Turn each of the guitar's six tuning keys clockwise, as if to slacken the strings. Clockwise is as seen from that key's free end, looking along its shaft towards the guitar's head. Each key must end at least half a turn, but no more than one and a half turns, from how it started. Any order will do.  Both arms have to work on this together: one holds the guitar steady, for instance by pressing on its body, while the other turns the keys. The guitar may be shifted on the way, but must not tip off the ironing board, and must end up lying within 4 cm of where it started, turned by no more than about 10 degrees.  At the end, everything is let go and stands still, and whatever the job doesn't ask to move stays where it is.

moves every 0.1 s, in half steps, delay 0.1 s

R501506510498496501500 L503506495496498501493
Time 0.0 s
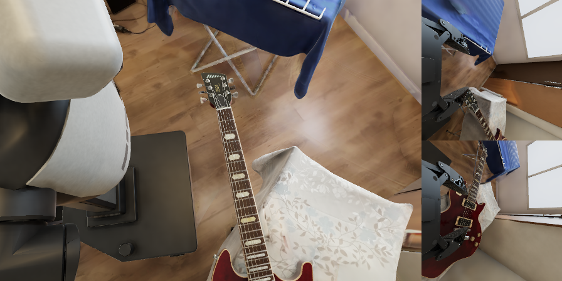C572 R515633193571559538547500412092e417645194 L488634411579557478474500404093e393646388

R502512522496490501500 L504514493494498500493
R502514529497488503500 L505516490494498500494
R502516529497488503500e479484492 L507516489492498500500e487498491
R502512522496490501500e476480488 L506512492494498500500e484494496
R499512517497492503494 L501514498496496501490
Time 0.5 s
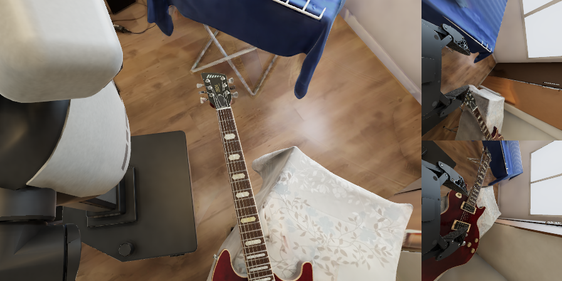C572 R516636199567561543555498417092e415643194 L490638409580556476475494403086e392647386

R500512521497490503494 L502516493494496500490
R502512529496488501495 L505518488492498500492
R504514528496488501500e486484489 L507516488492498500500
R502514529497488503500e485480486 L507516488492498500500
R499516523495490504500 L507516488491496498500e495502489
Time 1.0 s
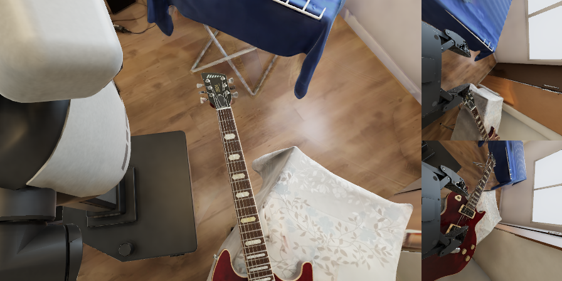C572 R516639205561563547563497422087e413641192 L490642407580555475478488403076e392648383

R501510516496492501500 L504510493494498500500e491498492
R502510520496492501500 L499512498494496502490
R503512524497490503500 L504514493494496500490
R504512528497488503500 L505518490492496500491
R504512526496488501500 L507516489492498500500
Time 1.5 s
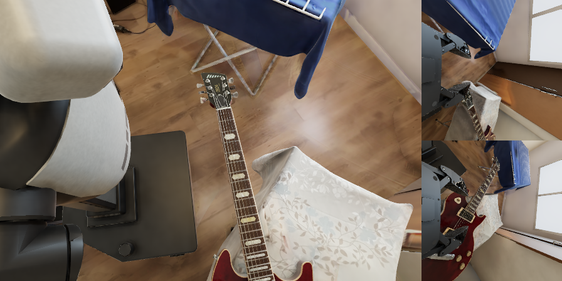C572 R517642211556566550569495428087e413639190 L492645405581553474481482404067e392649380

R502514529496488501500e498486486 L507516489492498500500
R502514529497490503500e499484484 L505518490492496500500
R499510519497492503500 L504514493494498500500
R502510520497492503494 L506512492494498500490
R503512524496490501494 L506514492494496500490
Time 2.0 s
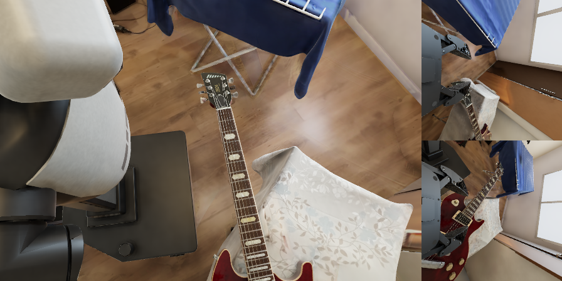C572 R518645216551568553575494434086e414636187 L493649402581551472482476405064e392651377

R502512529496488501495 L507516489492496500492e496502487
R502514529497488503500 L507516489492496500500e495502489
R504512528497488503500 L502518493492496500500
R504512528496488501500 L502520491490496501500
R504508520498492501500 L504514493494498500500
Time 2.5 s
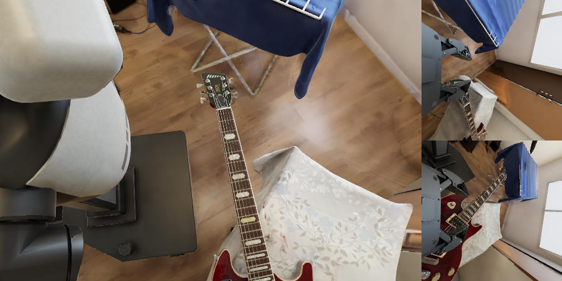C572 R519648224544570556582494443081e417634184 L494653400582550471486469406056e393652374

R503508518498492501500 L506512492494498500489
R504510522496490501500 L505514490492498500489
R504512528496488501500 L507516488492498500491
R504510528496488501500 L507516489491496498500
R504510526497488503500 L507516489489496499500e494500487
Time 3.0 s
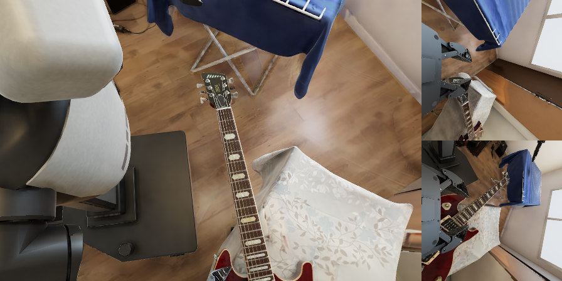C572 R519650230539572557587493450081e420633181 L496657398583548470487464408046e393654371

R505512525496488501500 L507516489490496501500e491498492
R505508517498494501500 L500512500
R503508518496492501493 L501512496496498501489
R503508524496490501493 L503516491492498500489
R504510528497488503494 L505518488490496501492
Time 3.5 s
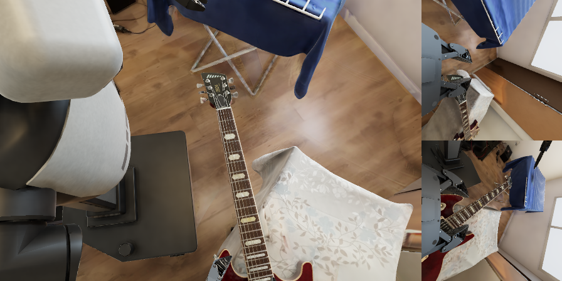C572 R520653235533575558591493458076e426630178 L497660395583546469489458410038e393654368

R504512526497488503500 L507518488492496500500
R505512525496488501500 L507516488491498498500e493498490
R504510526496488501500 L507516489491498498500e488496495
R504510526496488501500 L501520496490496503491
R504512526496488501500 L504518493490496503491
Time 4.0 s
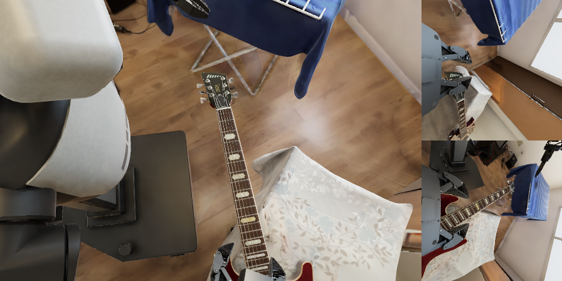C572 R521655242525577559595493468074e433627174 L498664393584543467492451413034e392655365

R504512526497486503500 L507516489490496501493
R504512526497486503500e537476483 L507514488489496499500e492498488
R505512525494488502500 L507516488489496499500e487496491
R502510520496490501500 L501518496494496502500
R502508520496490501500 L504516493492496502500
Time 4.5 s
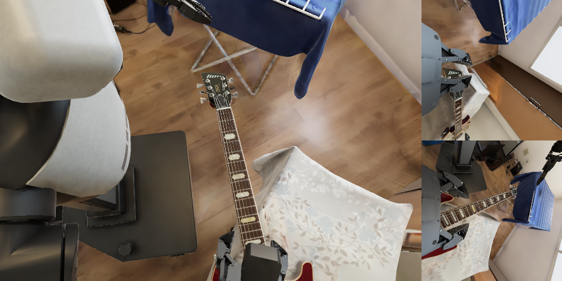C572 R522658248517580558598494479074e442622171 L500667390585541467495444417027e392655362

R503510524496488501500 L505516488490496501500
R504512526494486502500 L507514488489496499500e488494495
R504514526495486504500 L509514487489496499500e482492501
R503510524496486501500 L502522493490496503500
R504506513498492501500 L501514496494500502500
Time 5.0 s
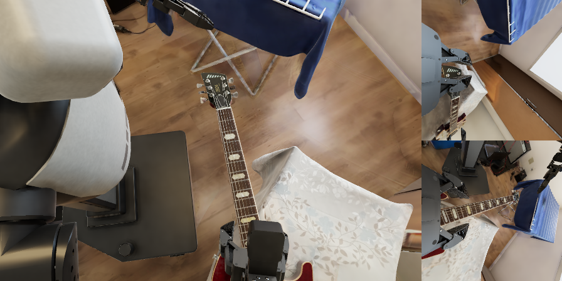C572 R522662255509582557600495491074e450618170 L502671388586538467498437422027e390654361

R502506512496492501500 L502510493494498500500
R503508516496490501500 L506508492492498500500e487492504
R503508518496488501500 L508510491490498501500e481490508
R503508516496490501500 L501516496494498502500
R502508514496490501500 L502514493494498500500
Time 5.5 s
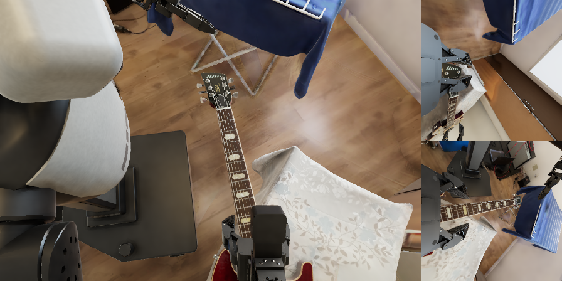C572 R522664259503584555600497500074e457615170 L503673386587536466499433426027e389653361

R502506512498492501500 L502512493494498500500
R502506512498492501500 L503510495494498502500e480486510
R500504508498494501500 L503506495e472482519
R501504510498494501500 L497512497497498503500
R501504510499494502500 L501510496494498502500
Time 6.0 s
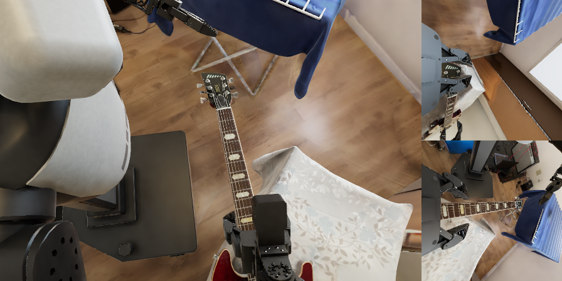C572 R522665261499585553600497506074e462615172 L504675385587535466500430429027e385651362

R499504511501494502500 L503508495494498500500e481486514
R500502508500494500500 L503506497e475480520
R500504506 L496514495497500503500
R500504508498496501500 L499508496
R500502506 L501504498496498501500e482484518
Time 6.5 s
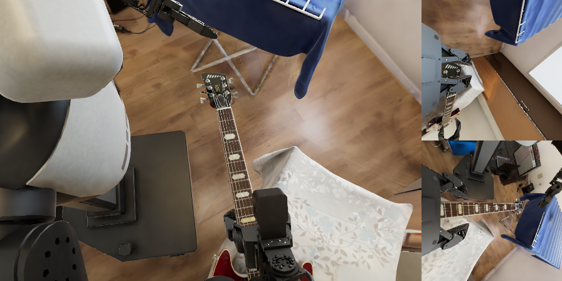C572 R522666263496586552599498510074e464616173 L504676384588533466501427431027e382649364

R500502506498496501500 L501504498e478478523
R499502504 L496512495
R500502506501496502500 L499508496496500501500
R500502506 L501504498e487484519
R502502506500496500500 L501504498e482478524
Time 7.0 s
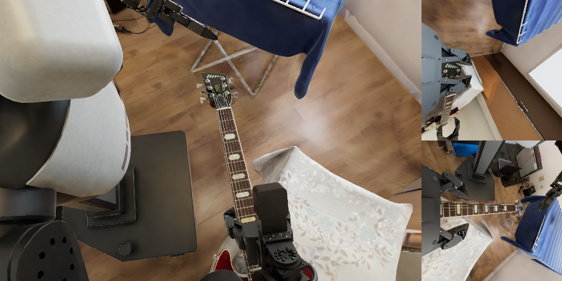C572 R522667264494586551599499513074e466617174 L505676384589531466501425434027e380646367

R499502504 L496510495499500502500
R499502504498496501500 L499508496
R500502506 L499504498496500501500e489484518
R502502506500496500500 L499504498e486480523
R500504506 L497510497499500502500
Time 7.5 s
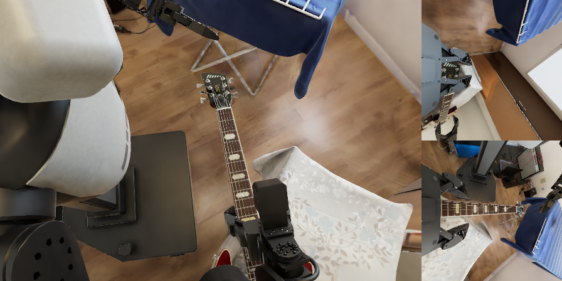C572 R522668265492586550599499517074e468618175 L505677383589531466502424435027e377643370

R499502504498498501500 L499508496
hold
Le493490511
Le493490511
L498504499
